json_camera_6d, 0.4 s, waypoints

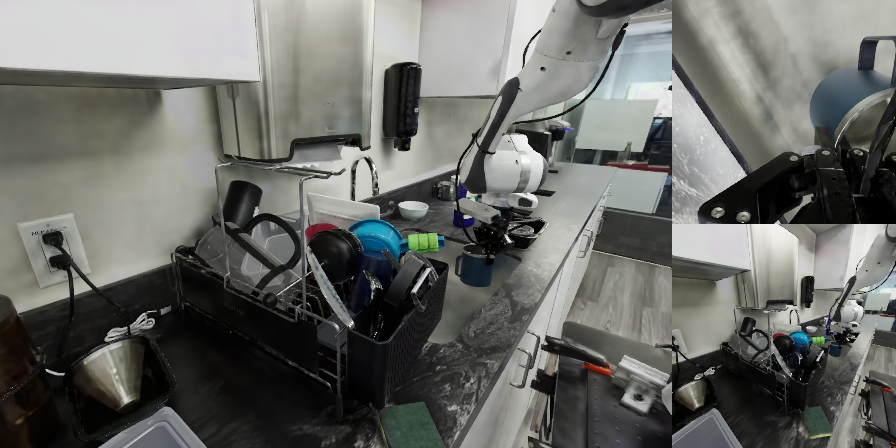R 436 103 923, 1 94 34, -32 -32 89, 6. Camera 570, -1 -94 -34
{"arm": {"position": [0.436, 0.103, 0.923], "rotation": [-0.949, 0.115, -0.294, -0.315, -0.322, 0.893], "gripper": 0.006}}

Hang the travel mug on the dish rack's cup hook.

{"arm": {"position": [0.363, 0.021, 0.823], "rotation": [-0.896, 0.044, -0.441, -0.434, -0.289, 0.853], "gripper": 0.000}}
